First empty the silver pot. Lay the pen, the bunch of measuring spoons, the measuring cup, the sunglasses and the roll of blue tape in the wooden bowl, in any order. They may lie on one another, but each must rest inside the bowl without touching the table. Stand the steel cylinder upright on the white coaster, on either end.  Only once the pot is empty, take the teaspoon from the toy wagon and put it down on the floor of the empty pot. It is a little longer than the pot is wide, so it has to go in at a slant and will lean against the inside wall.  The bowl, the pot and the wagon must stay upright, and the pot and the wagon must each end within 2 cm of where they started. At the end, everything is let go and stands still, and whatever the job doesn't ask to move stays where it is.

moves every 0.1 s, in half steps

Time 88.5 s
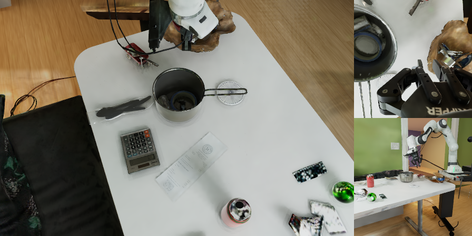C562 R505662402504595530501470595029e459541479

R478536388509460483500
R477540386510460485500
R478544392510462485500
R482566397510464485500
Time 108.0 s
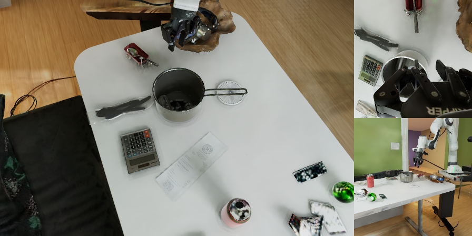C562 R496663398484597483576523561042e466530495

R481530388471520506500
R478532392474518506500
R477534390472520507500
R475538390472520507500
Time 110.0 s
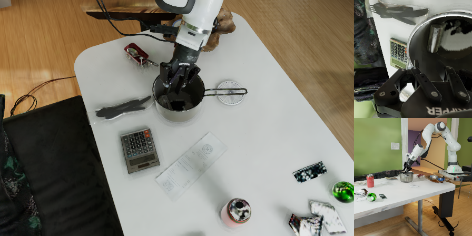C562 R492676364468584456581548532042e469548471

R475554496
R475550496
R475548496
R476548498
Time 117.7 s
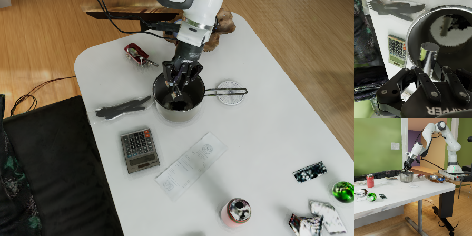C562 R495673364471585456583545533032e469547472

R480464521502500511490
R481466518502500511490
R483464515501500509490
R482462513501500509490
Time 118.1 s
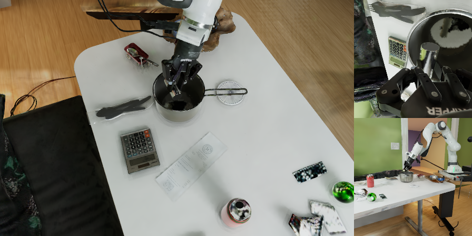C562 R494673365471586457583545533032e469546473

R485464511500500507490
R490472511499500505490
R495486507
R499498505
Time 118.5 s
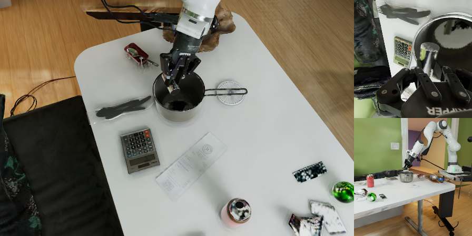C562 R492667366468584457581548533032e469543476

R500504500
R501508497
R501506495
R503504494
R503504494
R503504494
R503504494
R503504494
R503504494
R503504494
R503504494
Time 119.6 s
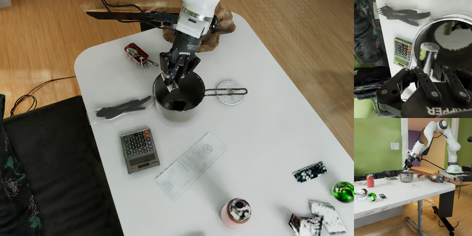C562 R492668367468584457581548533032e469543477

R503504494
R502502496
R502502496
hold
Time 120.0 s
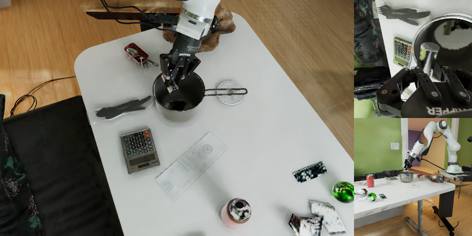C562 R492668366468584457581548533032e469543476

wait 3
R509494504504496507490
R517490506508490514490
R529482511515482526490
R539476514521476536490
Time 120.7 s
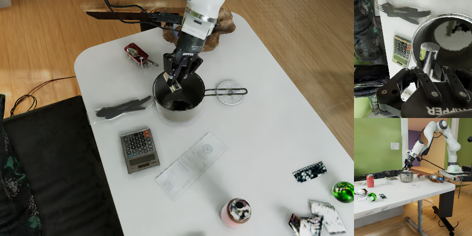C562 R495667366465584458577552538032e470543476

R545472518527472542490
R548472518529470546490
R545474518529470546490
R542476517531470545490
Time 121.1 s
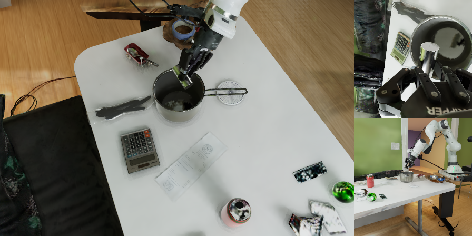C562 R503662369454579461558561554032e476544476

R542476517532470546490
R541476515532472546490
R542478517532472546490
R544482516533472545490
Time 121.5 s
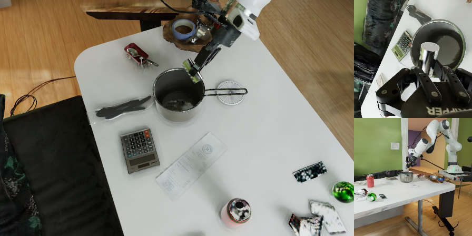C562 R509659371444574462538564567032e481546474

R544484516533472545490
R543486514533470545490
R543490514532470546490
R544492511530470547490
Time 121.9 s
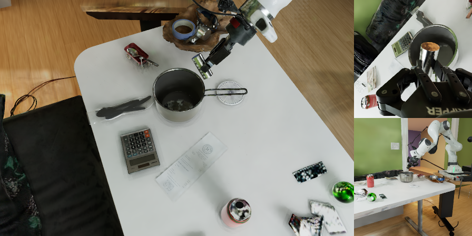C562 R517657374434565463512558581032e489551472

R543496510530470547490
R545498509530470547490
R545500509529470550490
R543502507529470550490
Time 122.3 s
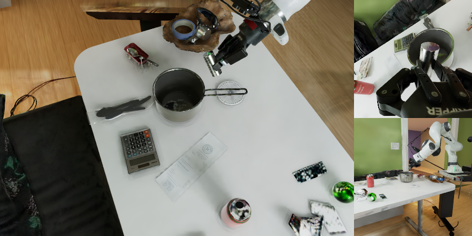C562 R525657377427555460488546588032e497557471

R543506507529470550490
R543510507529470550490
R542512505528470551490
R540514505528470551490
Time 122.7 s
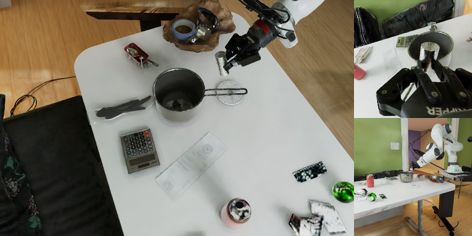C562 R533660379423545455465530589032e505564470

R537516504528472551490
R534518503528472551490
R535526505525474546490
R538536506522478541490
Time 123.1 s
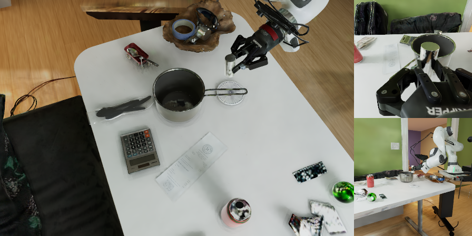C562 R539665380422535448448510585032e511571470

R534552506514486531490
R531566505509492523490
R524568502505498516490
R518574499503500512490
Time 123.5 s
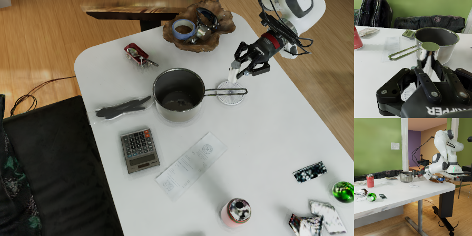C562 R544676382422532446443503582032e517581470

R514572496502502511490
R511566496502502511490
R508544498499500510490
R507536496499500510490
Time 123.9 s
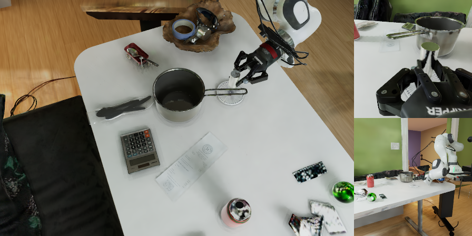C562 R546687382422532446444502583032e520591470

R505526497499500510490
R505522497500500507490
R503514498501500509490
R501512497501500509490
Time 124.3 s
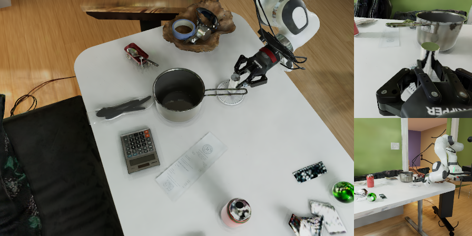C562 R547691382422532446444502583032e521595470

R498510497501500509490
R496510498501500509490
R496504498501498509490
R497506499501498509490
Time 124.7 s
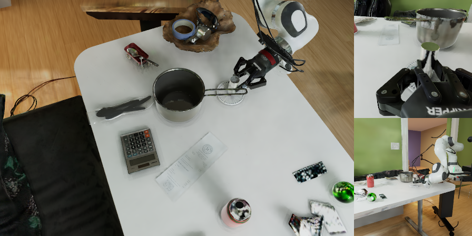C562 R547694382421531447444502583032e522598471

R499506498501498509490
R499508498501498509490
R499504498501498509490
R499502498501498509490
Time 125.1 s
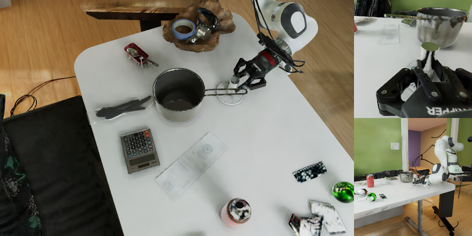C562 R547695382421531446444502583032e522599471

R497502499502498508490
R497502499502498508490
R496502500502498508490
R496502500502498508490
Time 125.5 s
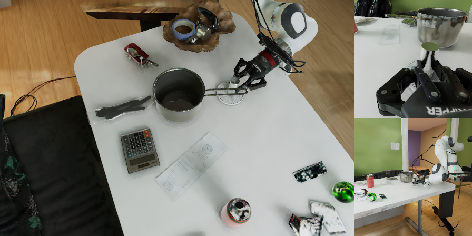C562 R547695382421530446444502583032e523600471

R497502502501498506490
R497502502
R497502502
R497502502
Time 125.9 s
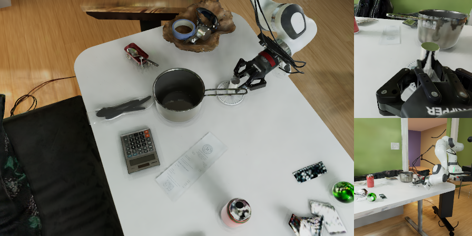C562 R547695382421528445443500582032e523601471

R497502502
hold
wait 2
R498502501500502500534
R498502501500502500534
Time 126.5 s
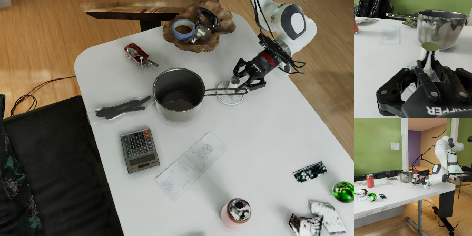C562 R547695382421528445443500582032e523601471

R498502501500502500534
R501500502502500499524
R502496499500500500514
R502494499500500500505
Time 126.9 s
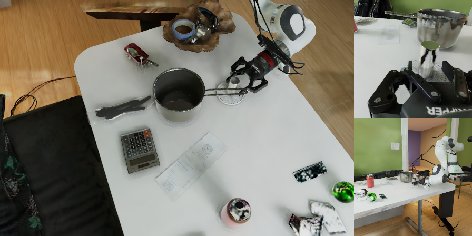C562 R546696382421528446444500583066e523601471

R502494499
R503496501
hold
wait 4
R506476506
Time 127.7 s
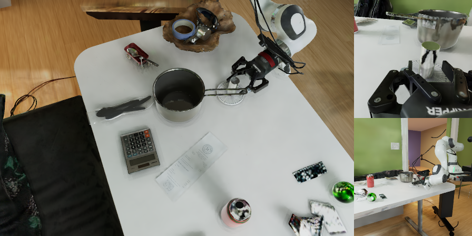C562 R547695382421528446443500582066e523601472

R512452509
R514422512
R515400514
R508380514501506490500
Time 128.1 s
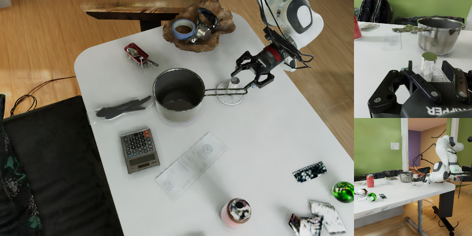C562 R550686382420527446444501583066e524596472

R499370514502510483500
R480384517503518473463
R460404519502524464463
R427440526500528461467
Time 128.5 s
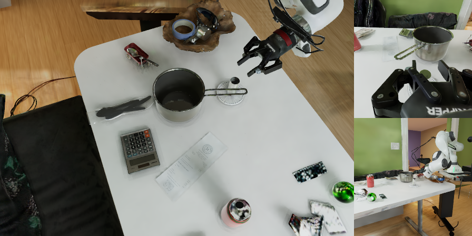C562 R550671383419535453451505587051e521584472

R406472534496530458477
R419496531496522465488
R416508535496520465500
R417510540495522464500
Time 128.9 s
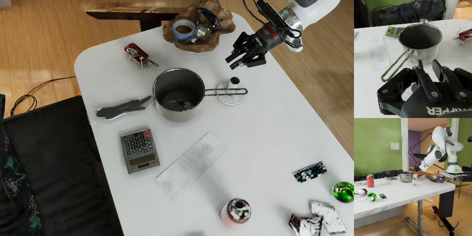C562 R537667386420550467468511594029e509571469

R432508538492518467500
R424502537491520466500
R418500541491522461500
R433500537492518467500
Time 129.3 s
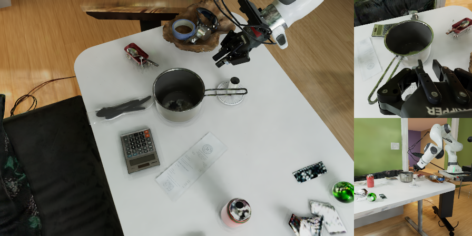C562 R529668389424559474479515597029e501562469

R429496537491522466500
R430496539491526461500
R428498542491530457500
R420496542492534454500
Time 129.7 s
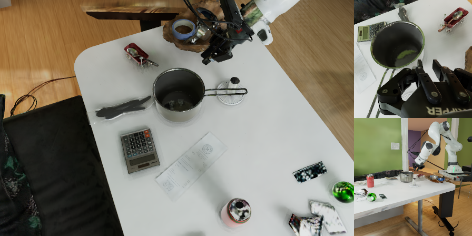C562 R517669393433573484497518598029e489552471

R418494541491534452500
R419494543489536453500
R420494545490536455500
R422492545490536455500
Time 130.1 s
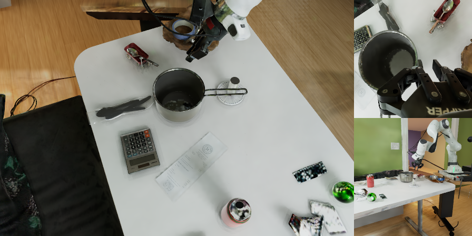C562 R505670396449586494518517597029e477543477

R425492546491536457500
R424490544489536458500
R424490544491534457500
R425488542491532457500
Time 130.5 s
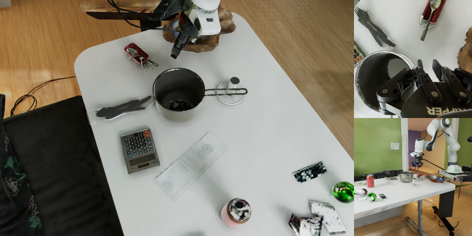C562 R495671400466594500538513592029e469537483

R427490541492532458500
R427490538490532459500
R434498534490532459500
R441506530490532459500
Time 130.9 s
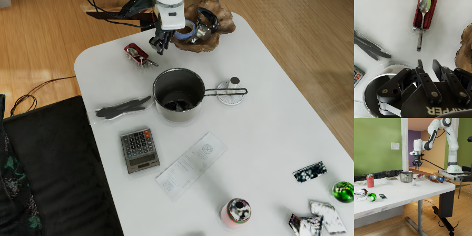C562 R484672405491600504558502582029e463532491

R452518526491522473500
R463526520492512486500
R476528514493504495500
R487526510494502497500
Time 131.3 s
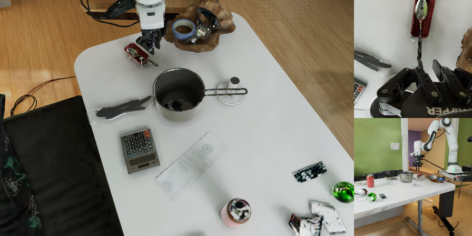C562 R478676408499600503564498577029e459532492

R488526503492500498500
R486522499492500498500
R486522496493500500500
R488522495493500500500
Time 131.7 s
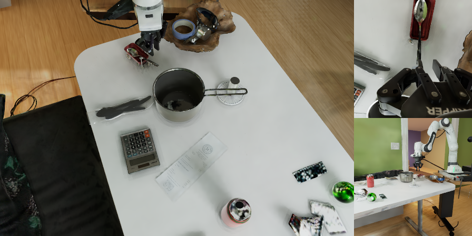C562 R477679409500600503564497577029e458533491

R490522494493500500500
R491522493493500500500
R494518494494500501500
R496512493494500501500
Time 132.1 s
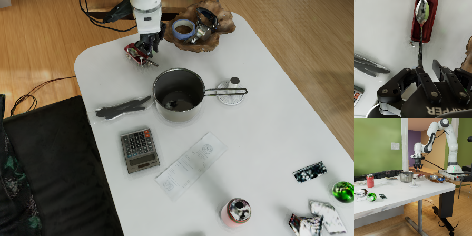C562 R475681410501600503563497577029e457534490

R498506492494500501500
R499502491494502501500
R498500489494502501500
R498500489494502501500
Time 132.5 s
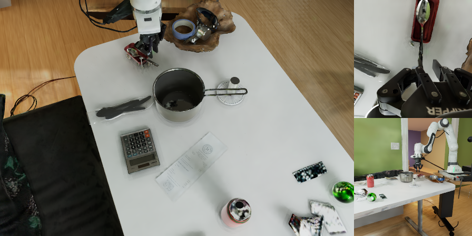C562 R475682409501600502563498578029e457534489

R499500491494502501500
R500502496
hold
hold
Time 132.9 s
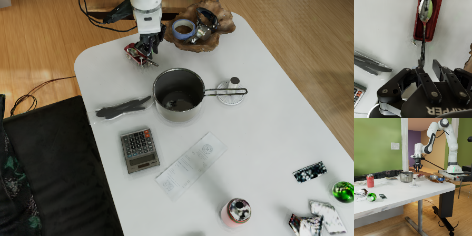C562 R475682408500600500563500577029e457534489

hold
hold
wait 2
R498516497
R497534490
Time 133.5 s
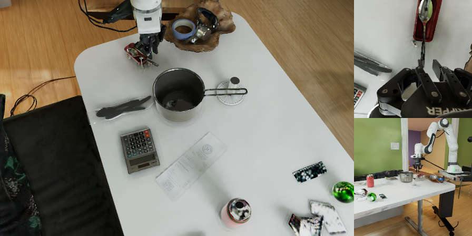C562 R475682408500600500563500577029e457535488

R498546492
R500554493
R504550491
R504544486
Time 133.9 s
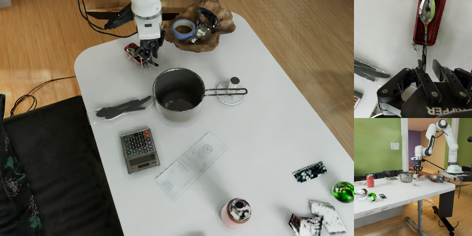C562 R475689409500600500563500577029e455538484

R504536486
R501530486
R501520486
R499512487
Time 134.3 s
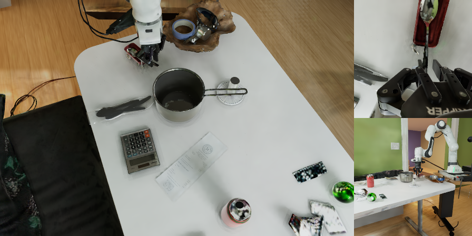C562 R475693409500600500563500577029e455540481

R500504488
R500502488
R500500488
R499502491
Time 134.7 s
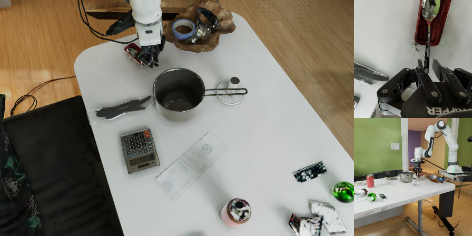C562 R475694408500600500564500577029e455541480

R500502496502500499472
R499502498502500499472
R498502501502500499475
R498500504503500501486
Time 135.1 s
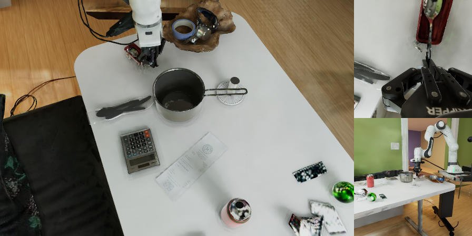C562 R475694407501600499564500577011e454541480

R498500504503500501490
R498500504503500501490
R498500504503500501490
R498498504
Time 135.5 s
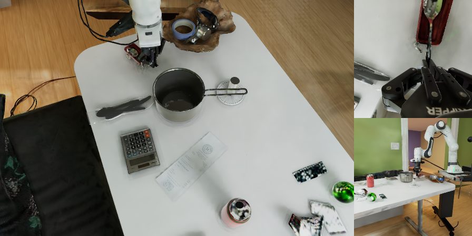C562 R475694407500600500564500577011e454541480

R499498503
hold
hold
R501478506
R502458511
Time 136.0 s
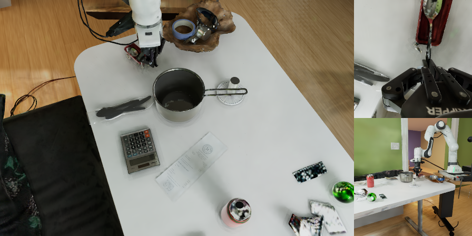C562 R475694407500600501564499577011e454541480

R501436509
R498418508
R499404498
R504398491
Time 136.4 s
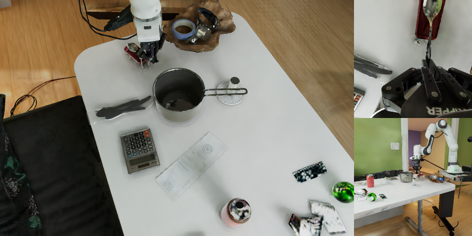C562 R476685406502600501565498576011e455537485

R508398486
R512400481
R510420485
R507438489
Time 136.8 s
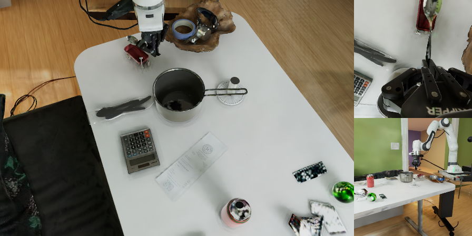C562 R478673402501600501565499576011e458533491

R501462497
R498478501
R496486505
R496490505
